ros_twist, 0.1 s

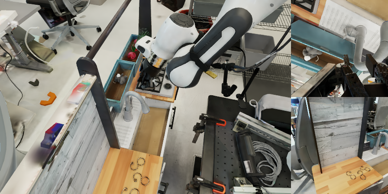R 640 -152 353, 39 -4 -92, -45 86 -23, 34. Camera 453 380 945, 19 -61 -77, -95 -30 0

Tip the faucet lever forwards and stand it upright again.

twist: {linear: {x: 0.009, y: -0.063, z: -0.019}, angular: {x: -0.33, y: -0.15, z: 0.59}}
gripper: {position: 0.034}
